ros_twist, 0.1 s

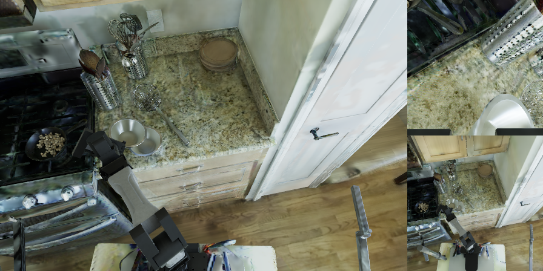R 386 224 134, 75 40 -52, 66 -51 55, 5. Camera -88 -86 966, 52 -1 -86, -2 -100 0

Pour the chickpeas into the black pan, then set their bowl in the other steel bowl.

twist: {linear: {x: 0.004, y: -0.062, z: -0.108}, angular: {x: -0.17, y: -0.02, z: -0.15}}
gripper: {position: 0.000}
